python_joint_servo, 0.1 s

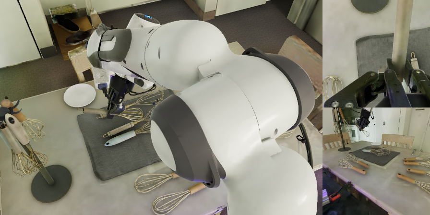R joints 22 14 -18 -116 37 123 79, 570 145 225, -5 44 -90, 99 -11 -11, 18. Camera -28 204 958, 59 -24 -77, -37 -93 0
arm.servo_j([0.387, 0.239, -0.311, -2.031, 0.638, 2.147, 1.379])
arm.gripper.move(0.018)

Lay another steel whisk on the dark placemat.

arm.servo_j([0.395, 0.385, -0.313, -1.896, 0.555, 2.191, 1.410])
arm.gripper.move(0.000)
